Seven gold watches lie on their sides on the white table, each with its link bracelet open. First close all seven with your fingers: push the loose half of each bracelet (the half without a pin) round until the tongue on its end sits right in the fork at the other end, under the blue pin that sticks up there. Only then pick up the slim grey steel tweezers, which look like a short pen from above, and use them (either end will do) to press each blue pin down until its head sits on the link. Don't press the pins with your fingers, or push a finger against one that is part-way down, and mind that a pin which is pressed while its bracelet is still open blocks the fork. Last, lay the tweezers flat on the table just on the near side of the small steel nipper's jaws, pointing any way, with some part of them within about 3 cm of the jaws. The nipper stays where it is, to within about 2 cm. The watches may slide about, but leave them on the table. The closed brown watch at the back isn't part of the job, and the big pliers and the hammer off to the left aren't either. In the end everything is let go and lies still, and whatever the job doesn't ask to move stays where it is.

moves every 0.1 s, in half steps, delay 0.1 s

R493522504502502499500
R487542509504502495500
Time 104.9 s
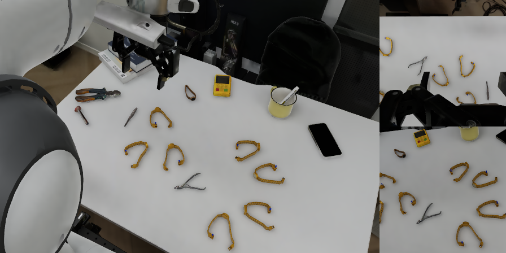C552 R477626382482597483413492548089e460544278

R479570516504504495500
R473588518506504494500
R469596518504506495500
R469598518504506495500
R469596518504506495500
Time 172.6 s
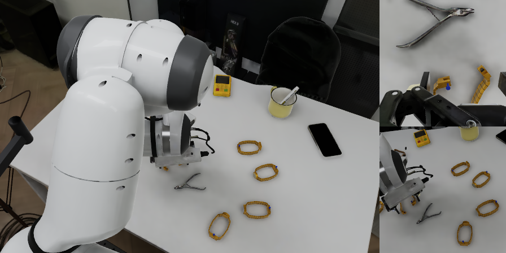C552 R490737395500600497401500484089e485574341

R498508508
R498506508
R499506506
R499510506
R499514506
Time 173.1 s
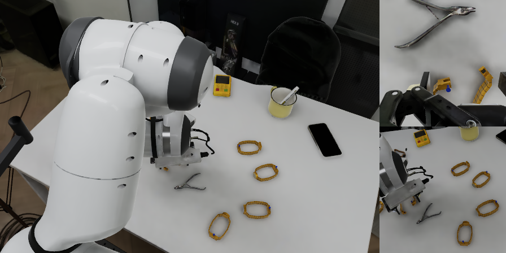C552 R490738395500600497401500484089e485576342

R499518506
R497518507
R498514508
R498510508
R498506508
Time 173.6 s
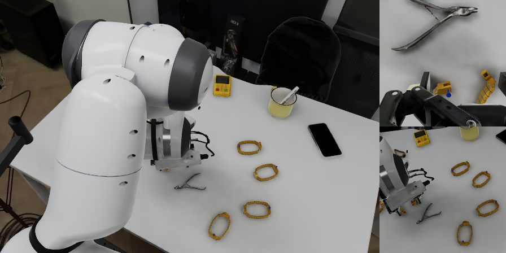C552 R490741395500600497401500484089e485577343

R500502507
R509500511506482501492
R518498512506468501492
R521498510506470501494
R524498511504468502493
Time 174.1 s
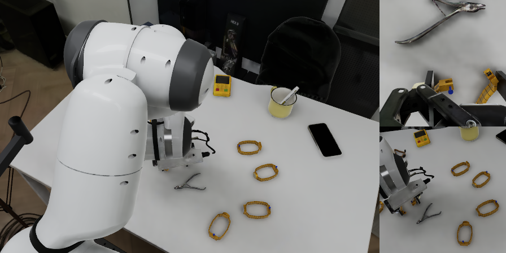C552 R491741396501600498403501476081e486578343

R519498511502468503493
R516498513502466503494
R511500512501472504500
R504496507501480504490
R501492504499488503490
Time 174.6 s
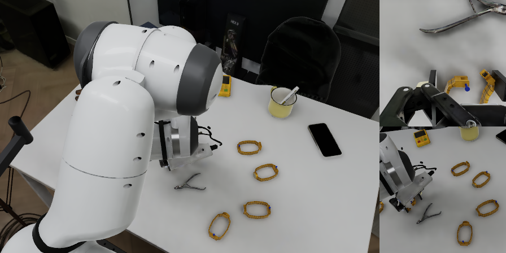C552 R495740397502600500408501460072e489578342

R497490502499492503482
R497488499499494503490
R496488498499496503479
R499492496498496504488
R501492494498496504490
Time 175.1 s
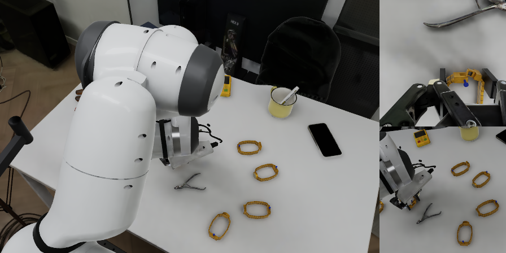C552 R495740399501600501410501457048e490578342

R500494493
R500494493
R498494494
R498494494
R498494497
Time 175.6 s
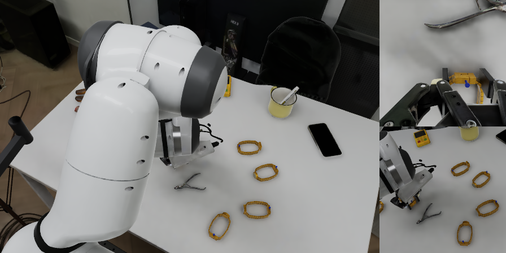C552 R495739398500600500410500456045e491578341

R499494498
R497494499
R497494499502500499522
R498494501502502499522
R500494500502502499520
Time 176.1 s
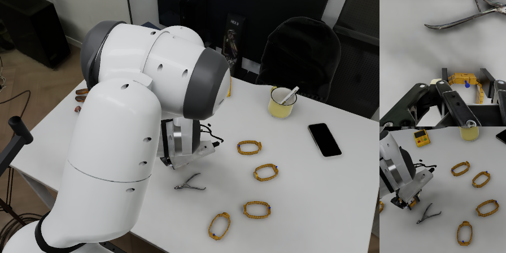C552 R495739398500600499410499455051e492578341

R499494498502502499510
R498496497
R498498497
hold
hold
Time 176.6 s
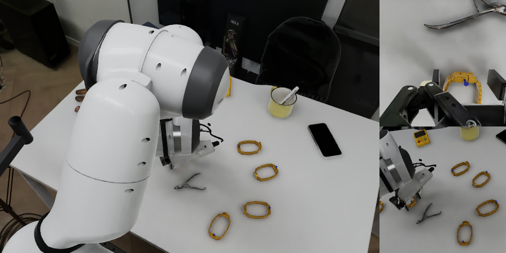C552 R494738398500600500410500456067e491577340

hold
hold
hold
hold
hold
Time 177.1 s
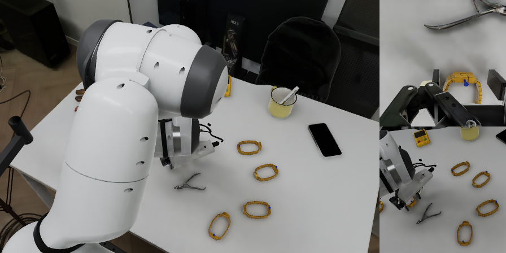C552 R495738398500600500410500456067e491577341

hold
R498478501498500501523
R500454500498500501523
R492444517498500501520
R482440531498502501510
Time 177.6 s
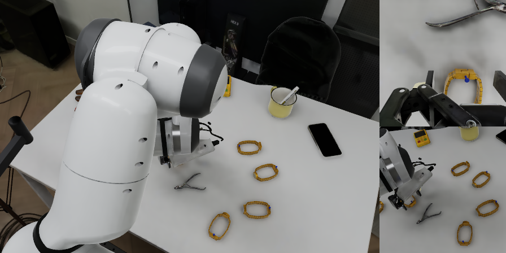C552 R495736399500600501410501457084e490576340

R473454554
R467470570497504502500
R472486567496504501500
R472498576496504501500
R467508584496504501500
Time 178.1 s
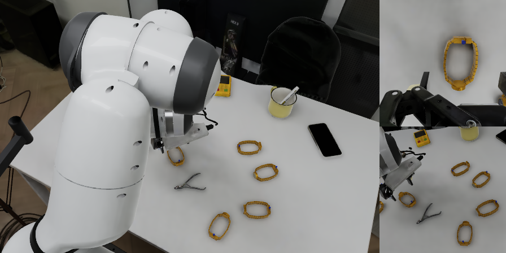C552 R490727408501600502409502458089e487572338

R472514576495504503500
R470520585495504503500
R469522590495506503500
R475522581497506502500
R473526578497506502500
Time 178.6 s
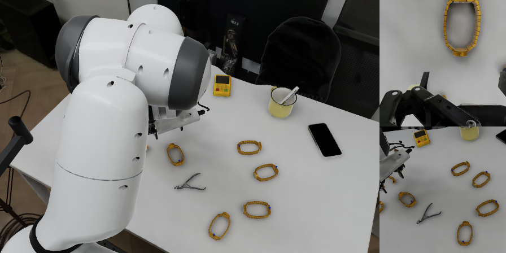C552 R484726422501600502408502460089e484576342

R477528570495504503500
R480528564495504503500
R489526548495504503500
R492528542497504502500
R493528536497504502500
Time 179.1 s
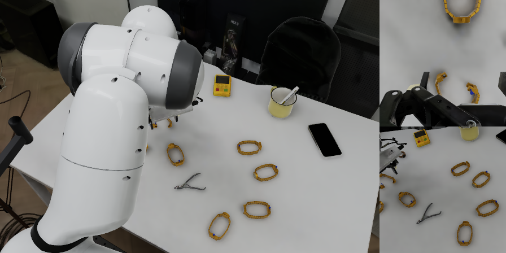C552 R480727432501600502407502462089e482582347

R493528533497504502500
R494528530495504503500
R497530524494504502500
R497532521
R498534518
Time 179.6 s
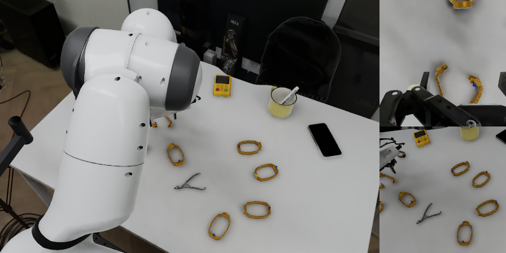C552 R478729436501600501407501464089e482585349

R499532517
R503528512
R505522511
R507520507
R507518507
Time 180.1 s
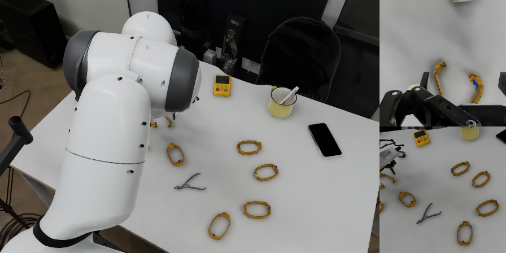C552 R477731437500600501407501464089e481588351

R506516506
R506516506
R506516506
R503512505
R502508503
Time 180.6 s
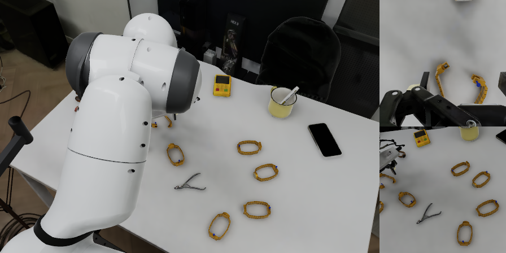C552 R478733438501600500407500465089e482589351

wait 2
R499496498
R499496498
R498496497
R498496497
R499496496
R499496496
R501496497
R501496497
R501496497
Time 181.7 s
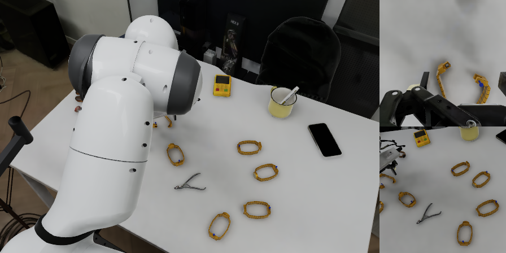C552 R478734439500600499406500465089e482591352

R499496496
R499496496
R499496496
R502498496
R502498496
R503504498502496499500
R502512499
R503520501
R502526503
R504526507
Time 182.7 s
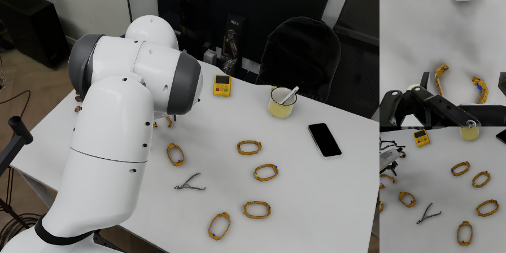C552 R478734437500600499407499464089e482591352

R504526509
R505526511
R506524513
R507524514504496499500
R506526516504496499500
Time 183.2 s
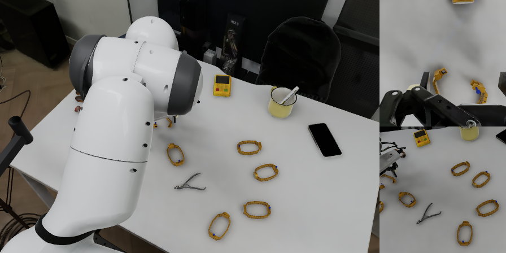C552 R478735436500600498407499464089e482591352

R506530516504496499500
R506534516
R505536518506498498500
R506536520506498498500
R507532522506498498500
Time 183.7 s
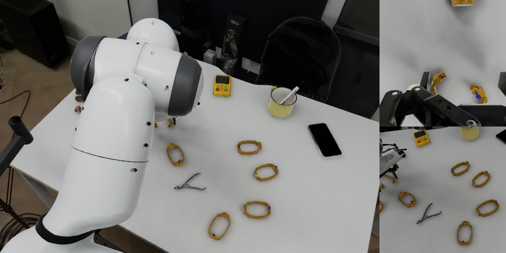C552 R477737436499600497407498464089e482592352

R508528523506498498500
R508524523506498498500
R509522525506498498500
R496520522506514498500
R482518519505528497500
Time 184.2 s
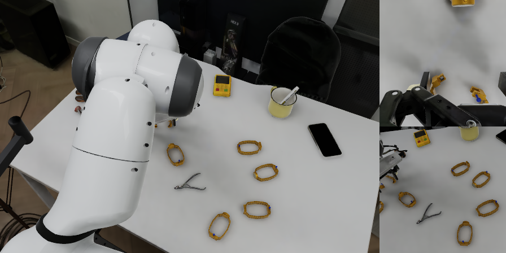C552 R477738436499600498407498464089e482593353

R481516515505528497500
R473512513503532498492
R473508513503532498492
R474506512502532499494
R479504512503530498500
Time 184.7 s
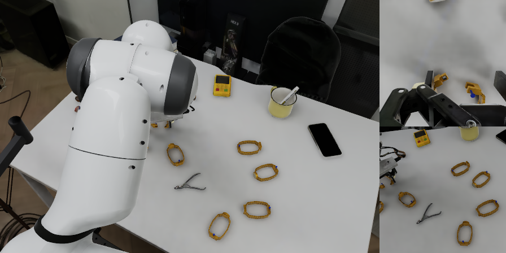C552 R474739436499600499402499479081e480593354

R485502517503538498493
R491500518503546498493
R495496518502538499484
R496494515502524499490
R498494511502514499482
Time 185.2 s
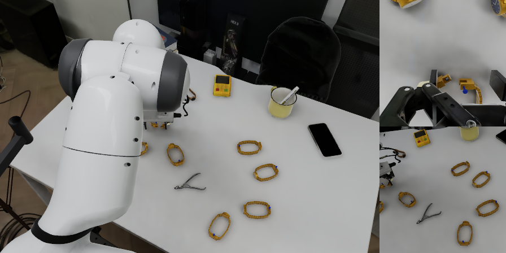C552 R471739438499600499400499500067e477593354

R498494508501508497491
R499494506501506497479
R499496506501506497488
R499496506501506497490
R496496505
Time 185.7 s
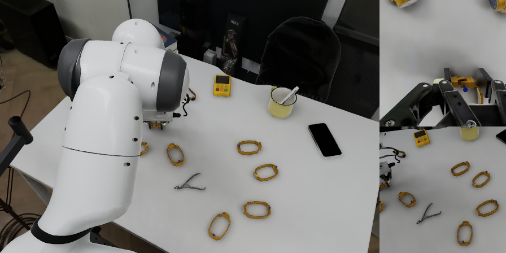C552 R471739438499600500400499503041e476593354

R496496505
R496496505
R498496504
hold
hold
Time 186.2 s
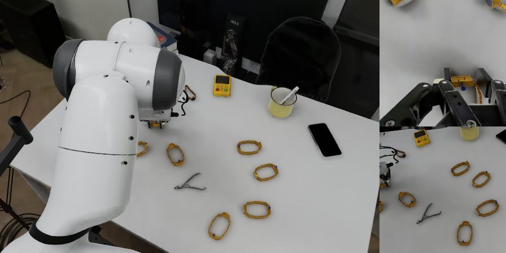C552 R471738439500600500400500505041e474593354

hold
R502500499500500500526
R501500497498498501526
R501500497498498501523
R501500497498498501513
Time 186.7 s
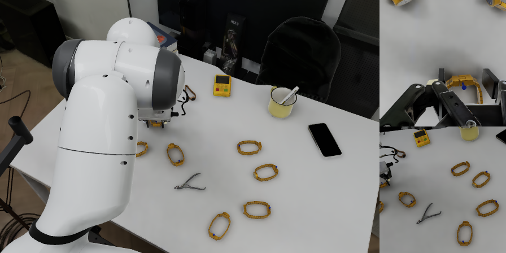C552 R471738439501600500400501505059e474593354

hold
hold
hold
hold
hold
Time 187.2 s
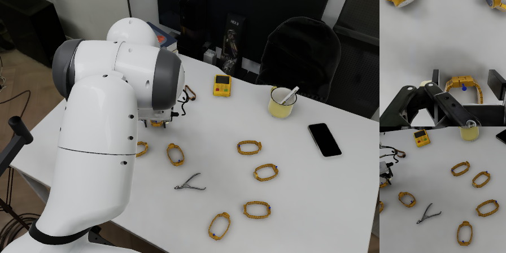C552 R471738439501600500400501505067e474593354

hold
hold
hold
hold
hold
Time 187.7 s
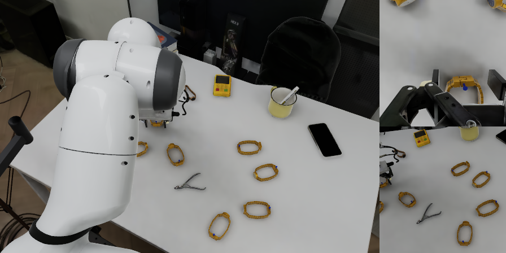C552 R471738439500600499400500504067e475593354

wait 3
R500480500
R500456500
R497446502500484500500
R494444502500468500500
R490458499500454500500
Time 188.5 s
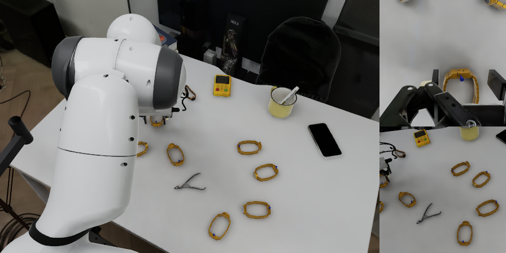C552 R471733440500600500400500500067e475591353

R488474496502448499500
R488488496501444497500
R486498497501444497500
R486500500501442497500
R486502504501442497500
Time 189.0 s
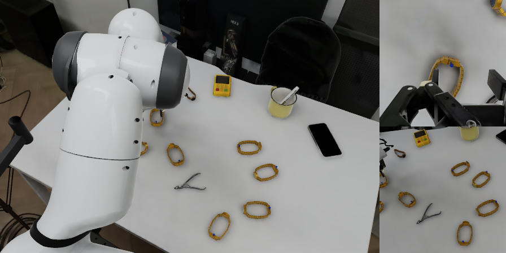C552 R467729441499600500405499468067e477588352

R487504509501442497500
R487506513501442497500
R488508518502442499500
R486512519503442498500
R487516520503444498500
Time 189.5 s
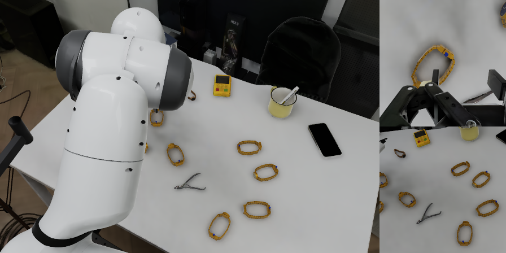C552 R464727442499600499423499436067e478588352

R486518522502444499500
R484518523502444499500
R485516524502442499500
R485516524502442499500
R485518524502442499500
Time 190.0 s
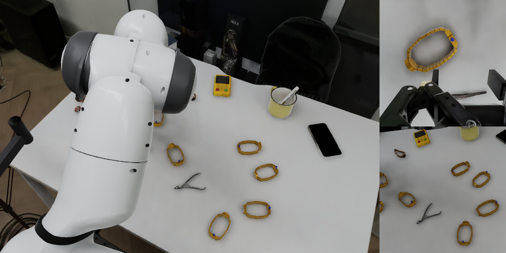C552 R461727444499600499452499413067e480590352

R485518524502444499500
R485518524504444499500
R483518525504444499500
R484518523503444501500
R484518523502444499500
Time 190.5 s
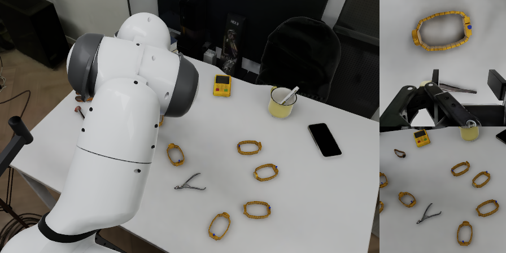C552 R457727446499600499486499401067e481593353

R483518525502444499500
R483518525502442499500
R482518527503442501500
R483518525503444501500
R483518525503444501500
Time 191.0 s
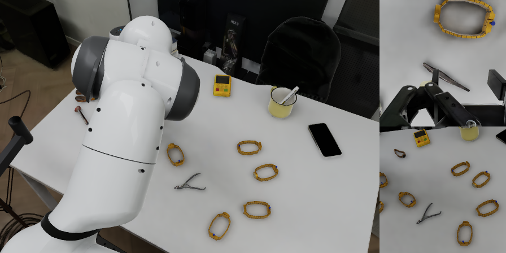C552 R454727448500600498523499403067e482596354

R482518524503444501500
R482518524504444499500
R482520524504444499500
R482520524503444501500
R484522523503444501500
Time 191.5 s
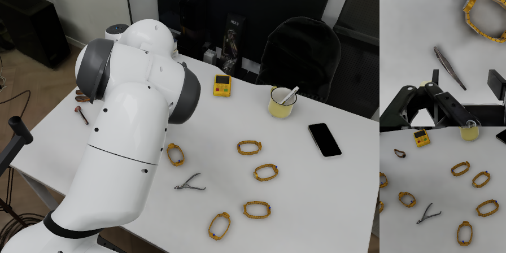C552 R451727451500600499556499417067e482599355

R484522523503444501500
R487526520503444501500
R489530519503444501500
R492534517503444501500
R496538515503446501500
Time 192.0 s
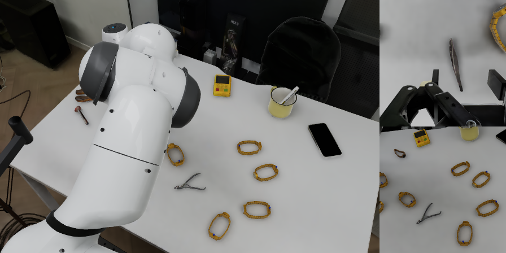C552 R448727452500600499582499443067e482602356

R497534514503462501500
R498528511503478501500
R498522511502490499500
R498518511
R497518509
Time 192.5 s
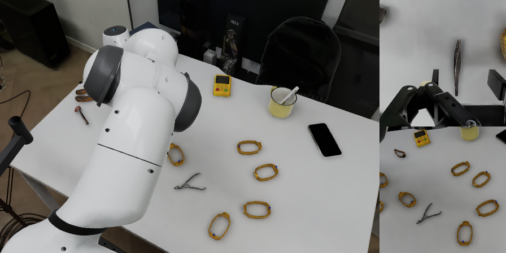C552 R448730453500600499592500460067e483605357

R497518509
R497518507
R497514507
R497506507
R496500505
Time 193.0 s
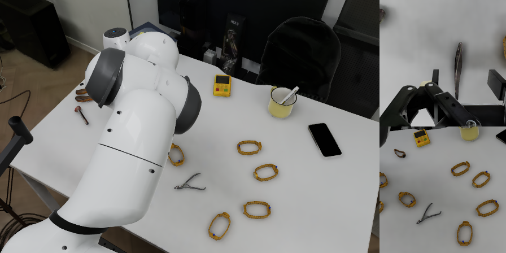C552 R448732454500600499592500461067e483607357

R498498504
hold
hold
hold
hold
R501508497502500499490
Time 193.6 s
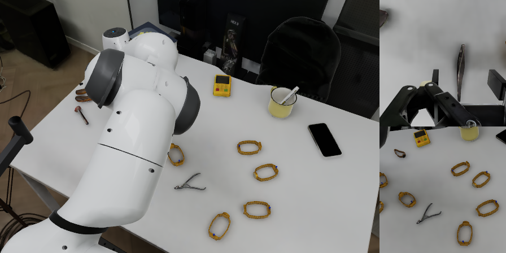C552 R447732454500600499592500462067e483608358

R501516497502500499490
R501524497500500500482
R501528497500500500490
R500524500503500501492
R501520504503500501490
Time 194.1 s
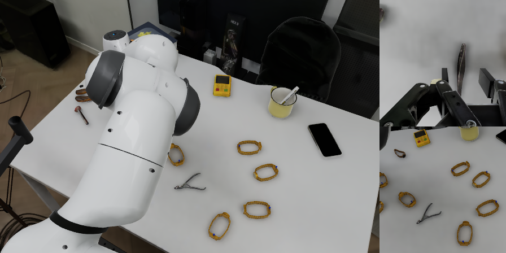C552 R447735454500600499592500461046e483609358

R501518504502500499490
R502516503502500499493
R501514504
R501512504
R503512505
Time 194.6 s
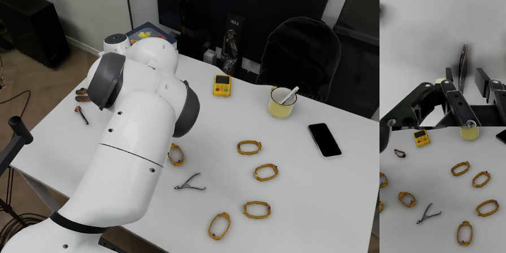C552 R447737453500600499592500462036e482611358

R503512505
R503512505
R503510505
R501508504
R501506504
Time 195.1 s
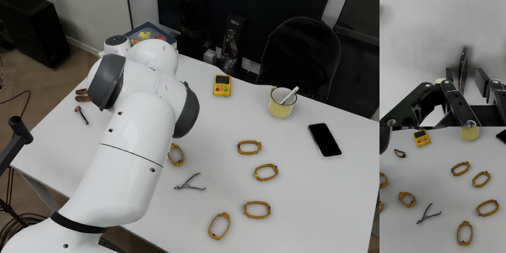C552 R447738454500600499592500462036e482611358

R501504504
R502504503
hold
hold
hold
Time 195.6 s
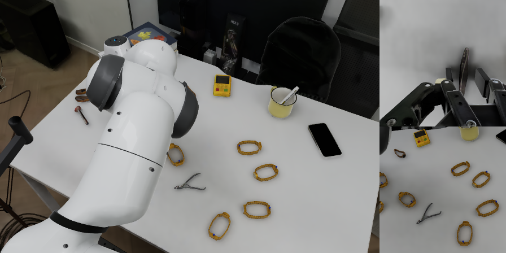C552 R447739454500600500592500462036e482612359

R500500500500502500493
R500502500500502500493
R500504500500500500488
R499506498498500501494
R499506498498500501473
